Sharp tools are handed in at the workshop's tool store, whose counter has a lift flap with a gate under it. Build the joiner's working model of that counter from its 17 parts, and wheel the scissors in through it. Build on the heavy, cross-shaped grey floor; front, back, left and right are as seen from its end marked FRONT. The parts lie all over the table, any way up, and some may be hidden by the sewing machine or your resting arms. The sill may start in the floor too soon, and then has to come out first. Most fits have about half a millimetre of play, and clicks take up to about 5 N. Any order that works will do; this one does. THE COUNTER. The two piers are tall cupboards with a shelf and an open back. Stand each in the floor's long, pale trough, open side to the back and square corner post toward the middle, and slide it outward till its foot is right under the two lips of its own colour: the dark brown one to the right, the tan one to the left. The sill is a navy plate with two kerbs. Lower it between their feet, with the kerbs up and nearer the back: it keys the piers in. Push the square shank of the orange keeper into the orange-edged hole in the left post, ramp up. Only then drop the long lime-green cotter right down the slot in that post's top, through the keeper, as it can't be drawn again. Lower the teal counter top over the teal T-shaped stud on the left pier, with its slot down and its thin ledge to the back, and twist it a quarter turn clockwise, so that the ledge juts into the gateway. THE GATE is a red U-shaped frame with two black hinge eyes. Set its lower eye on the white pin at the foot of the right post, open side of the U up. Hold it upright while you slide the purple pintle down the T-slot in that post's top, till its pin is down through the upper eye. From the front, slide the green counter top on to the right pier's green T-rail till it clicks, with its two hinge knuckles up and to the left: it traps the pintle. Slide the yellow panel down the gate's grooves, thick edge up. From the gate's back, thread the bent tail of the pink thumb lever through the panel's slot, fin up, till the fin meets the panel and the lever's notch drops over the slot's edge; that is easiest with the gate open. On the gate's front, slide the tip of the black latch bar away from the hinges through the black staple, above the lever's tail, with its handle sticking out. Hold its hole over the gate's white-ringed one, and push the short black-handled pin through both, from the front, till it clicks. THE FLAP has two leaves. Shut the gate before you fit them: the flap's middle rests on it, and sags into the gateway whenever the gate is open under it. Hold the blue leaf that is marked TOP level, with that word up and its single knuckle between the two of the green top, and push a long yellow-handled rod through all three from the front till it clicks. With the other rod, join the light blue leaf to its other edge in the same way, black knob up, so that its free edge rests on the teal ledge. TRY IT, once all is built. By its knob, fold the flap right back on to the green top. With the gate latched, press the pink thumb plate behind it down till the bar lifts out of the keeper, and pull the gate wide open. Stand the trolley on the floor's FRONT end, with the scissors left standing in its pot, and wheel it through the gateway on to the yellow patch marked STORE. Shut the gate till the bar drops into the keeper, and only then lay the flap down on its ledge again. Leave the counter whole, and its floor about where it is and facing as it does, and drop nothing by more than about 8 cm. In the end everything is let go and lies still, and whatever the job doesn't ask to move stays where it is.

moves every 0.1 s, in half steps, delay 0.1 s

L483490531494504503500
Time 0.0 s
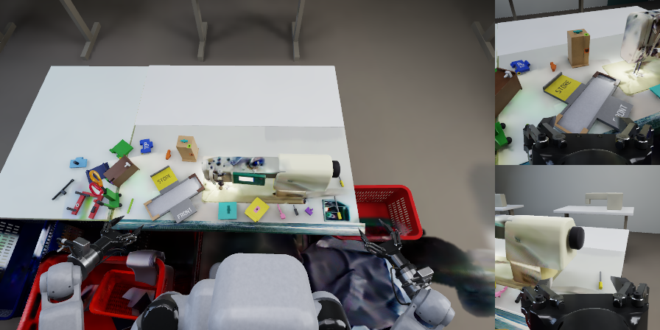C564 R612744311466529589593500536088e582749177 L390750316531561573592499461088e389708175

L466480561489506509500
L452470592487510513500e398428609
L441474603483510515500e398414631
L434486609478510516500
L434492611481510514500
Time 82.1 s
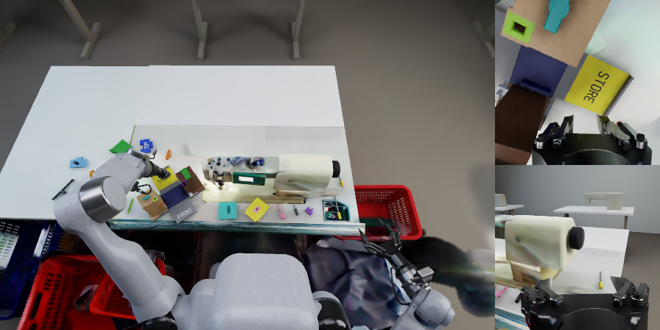C564 R612744311466529589593500536088e582749177 L405774378510593536409494542034e414636293

L468514610519444488500
L472532608519446488500
L488552571511470491500
L498558546504492498500
L498538520
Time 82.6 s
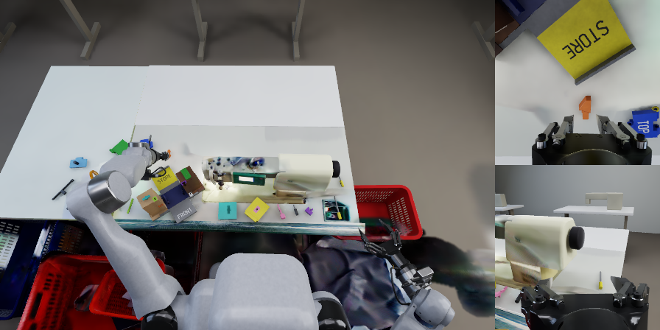C564 R612744311466529589593500536088e582749177 L398780402501586551400500502034e410648302

L499516508
L498500504
hold
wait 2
L499512506
L501522510
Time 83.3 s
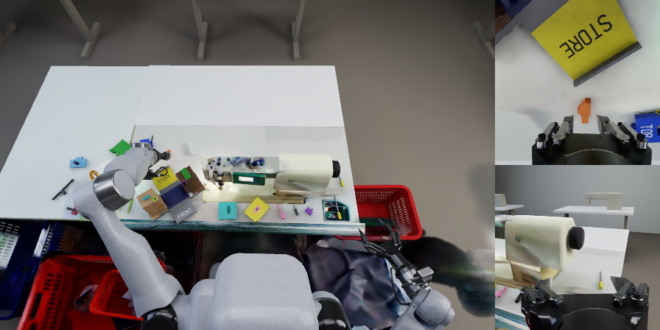C564 R612744311466529589593500536088e582749177 L398784404500586551400499502034e411652305

L501528514
L500530518
L501526516
L503520512
L503508508
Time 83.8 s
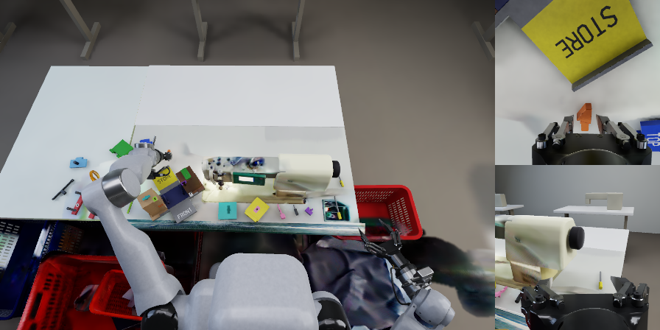C564 R612744311466529589593500536088e582749177 L398790407500586551400499501034e411657308

L502502504
hold
hold
L502500500500500498466
L502500500500500498466
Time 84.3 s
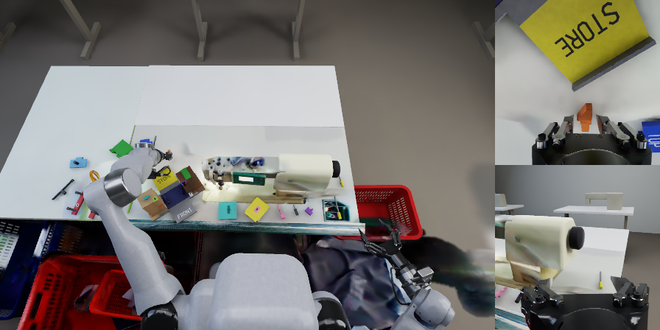C564 R612744311466529589593500536088e582749177 L398791408500586551400499502028e411658309

L500500500500500500478
L500500500500500500479
L500500500500500500479
L500500500500500500479
L500482500
L500466500
L498420504
L498384504
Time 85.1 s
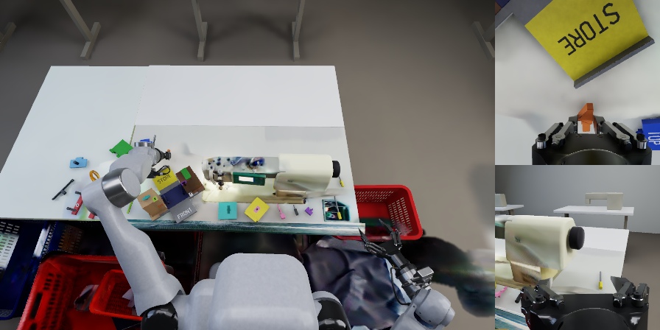C564 R612744311466529589593500536088e582749177 L399787407501587550400500501021e411656306

L497360508513490487490
L499356506522480474490
L500370478527476464490
L506374456530474460490
L514416413526476456490
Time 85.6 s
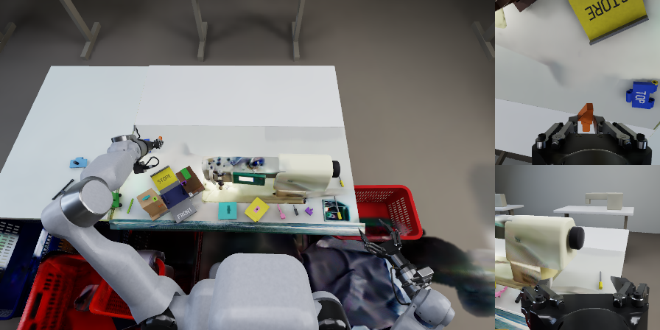C564 R612744311466529589593500536088e582749177 L399756406509577563403520489021e402641288

L522446390526478454490
L528480370522480452490e420504358
L532490368523482450490e430520365
L527498376518486451490
L524500384516488453490
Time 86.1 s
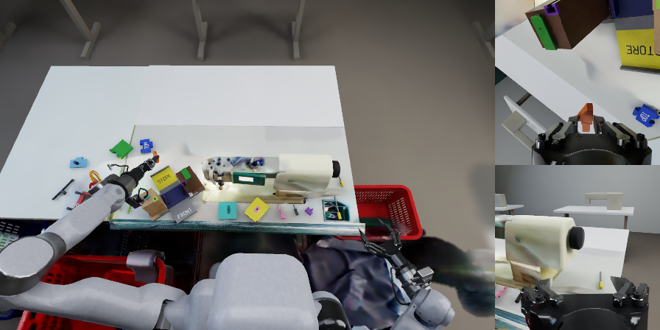C564 R612744311466529589593500536088e582749177 L403746379522554581422560481021e383639255

L519496395516488457490
L519498397514490459490
L517498397514494459490
L515500397514494457490
L513508399512494457490
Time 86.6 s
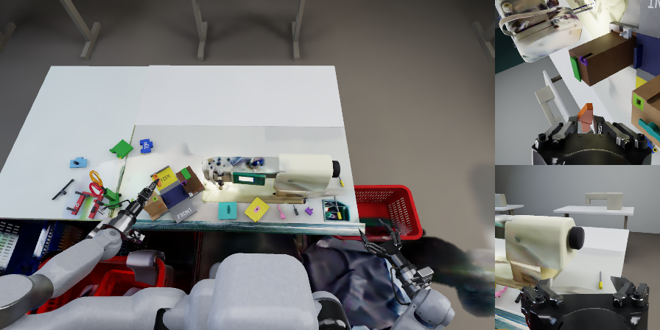C564 R612744311466529589593500536088e582749177 L409744353533530589453587488021e376645238

L513512399510496457490
L512538407510500455490
L512562415510502451490
L503598444508502461490
L499620472504502472490
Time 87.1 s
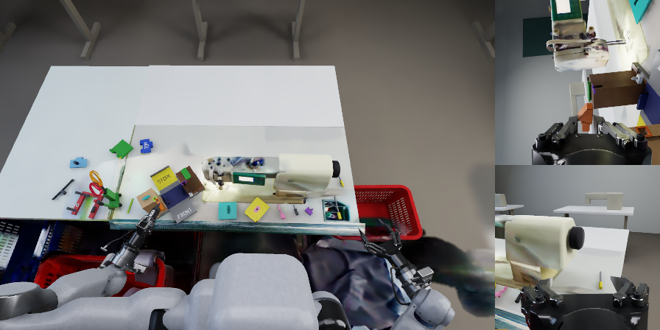C564 R612744311466529589593500536088e582749177 L413751330540504591492600499021e367662237

L492604497501500486490
L487588509
L487546515
L486514519
L493498513
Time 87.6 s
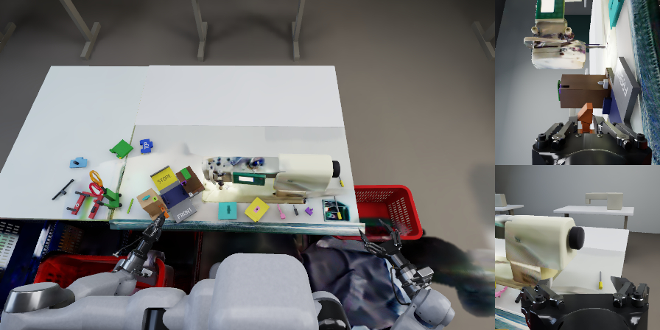C564 R612744311466529589593500536088e582749177 L411771330540500591501600500021e361687239

L497498506
L502496504
L502496504
L502496504
L502496504
L502496502
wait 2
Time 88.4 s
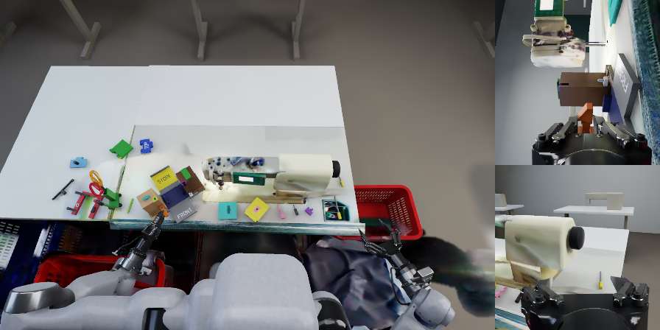C564 R612744311466529589593500536088e582749177 L410771331540500591501600500021e361687239

hold
L498500504
L495502506502502500490
L493502507
L491500507
L495498506
L495500506
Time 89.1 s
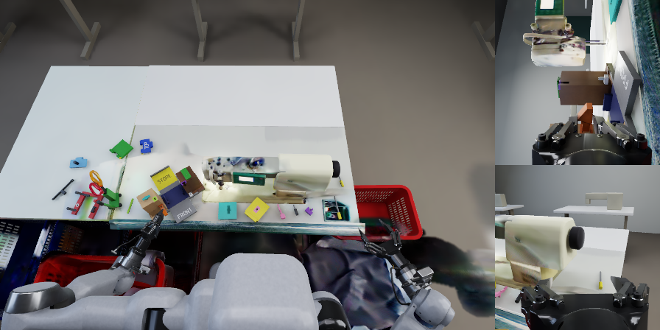C564 R612744311466529589593500536088e582749177 L409771332541499591501600501021e361688239

L493500507
L493498509
L493498509
L491498509
L491498509
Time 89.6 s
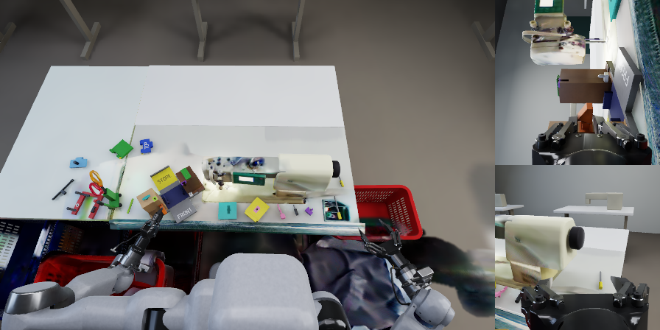C564 R612744311466529589593500536088e582749177 L408771334542499591501600500021e361688239

L493498507
L493498507
L493498509
L493498511
L493498509
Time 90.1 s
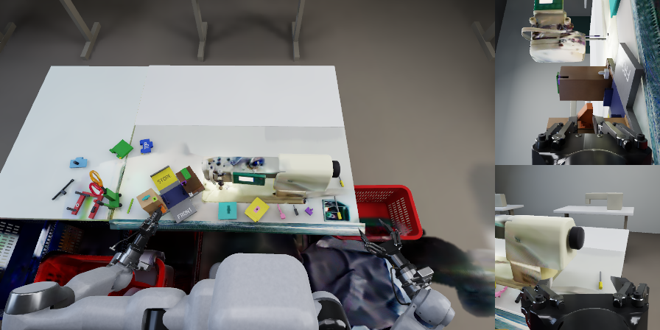C564 R612744311466529589593500536088e582749177 L407771336542499591501600500021e361688238

L495498506
L498498502
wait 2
L498498502500500500514
L498498500500500500511
L498500500500500500509
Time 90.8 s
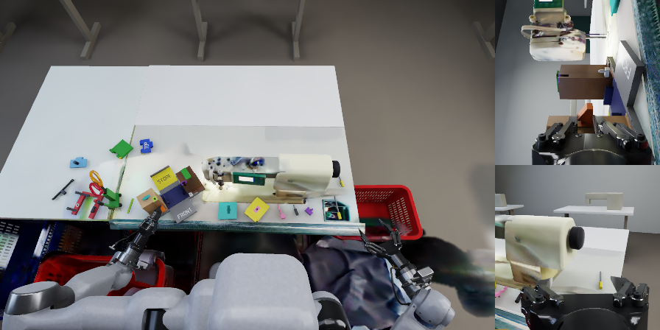C564 R612744311466529589593500536088e582749177 L406771336542499591501600501026e361688238

hold
hold
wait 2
L493502483
L485502467
L471508439
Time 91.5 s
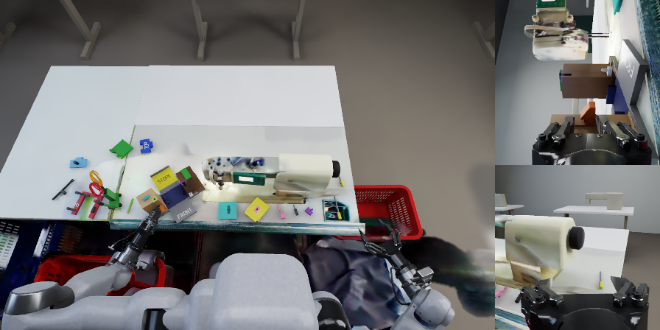C564 R612744311466529589593500536088e582749177 L405770335541498591501600502031e361687239

L465510421
L458520432476480502487
L456524452456458500487
L468518471447450491491
L473520484445448487500
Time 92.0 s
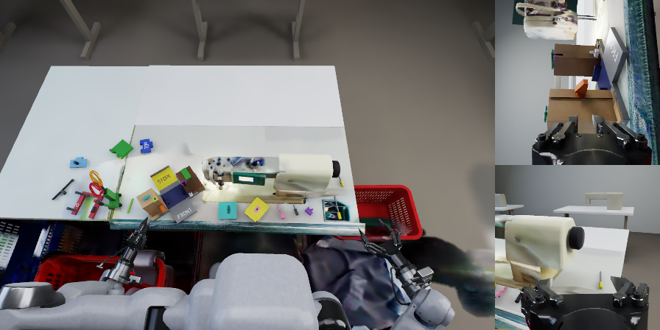C564 R612744311466529589593500536088e582749177 L393773323522516596503599483021e363673240

L476514494451452484500
L482506504460456478500
L483502513466460475500e531438473
L482502516470462475500e527448468
L478500520474464472500
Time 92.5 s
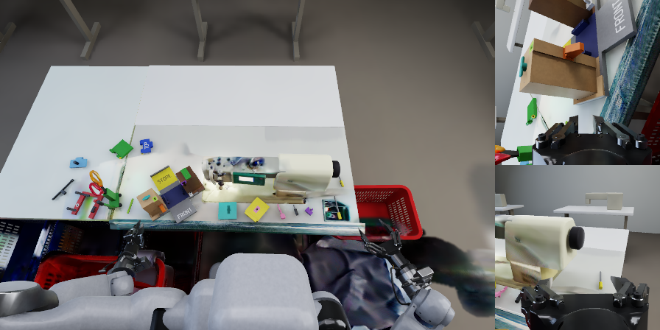C564 R612744311466529589593500536088e582749177 L383779321487555583534581452020e371653238

L478502520477466470500
L470502523481464464500
L465504527483464460500
L453506530488462451500
L445508533495460443500
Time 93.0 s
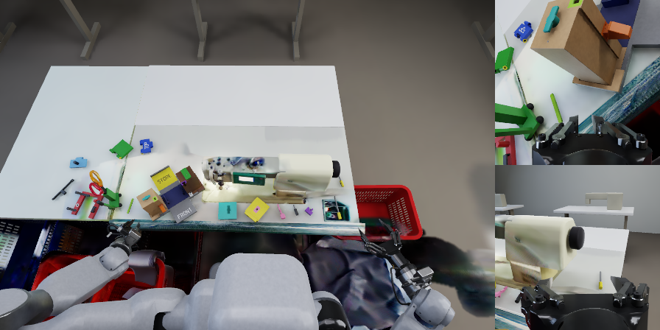C564 R612744311466529589593500536088e582749177 L376784324486577563575550456020e374648232

L435510534505462440500
L433512532514464437500
L436518518515472449500
L442516515517480463500
L471510505510490481500
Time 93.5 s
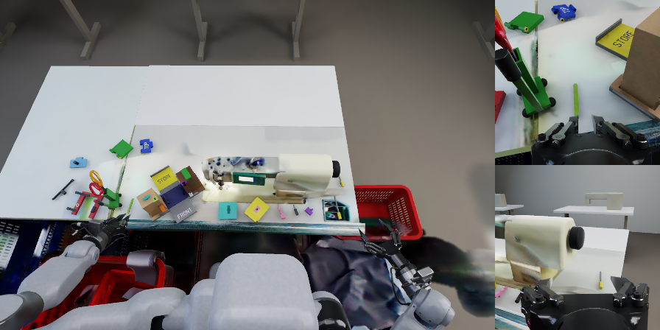C564 R612744311466529589593500536088e582749177 L364786331509573567598504483020e370656229

L484506497
hold
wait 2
L501508508
L503518516
L504520520
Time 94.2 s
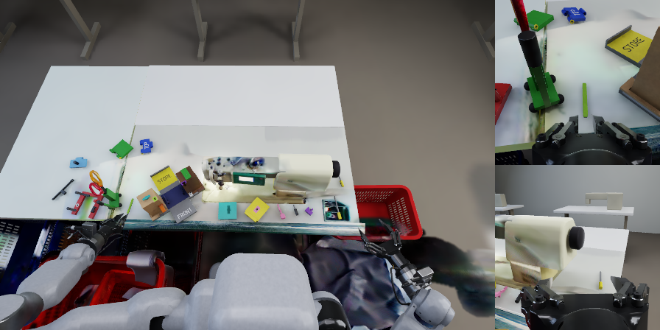C564 R612744311466529589593500536088e582749177 L361788332510571569599500486020e368659229

L505518516
L501510508
L502504502
hold
hold
